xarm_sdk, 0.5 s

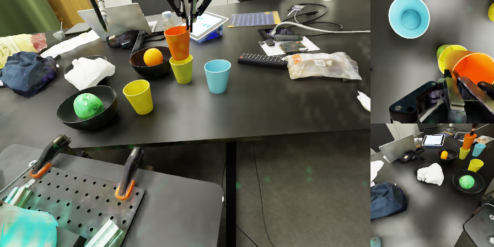R 598 -102 176, -6 12 -99, -44 89 14, 4. Camera 47 -296 361, 64 31 -71, 31 -94 -14
arm.set_servo_cartesian([597.7, -101.9, 176.2, 171.9, -0.1, -153.5])
arm.set_gripper_position(36)

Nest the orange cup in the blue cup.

arm.set_servo_cartesian([597.4, -99.1, 190.5, 171.6, -0.3, -154.3])
arm.set_gripper_position(1)
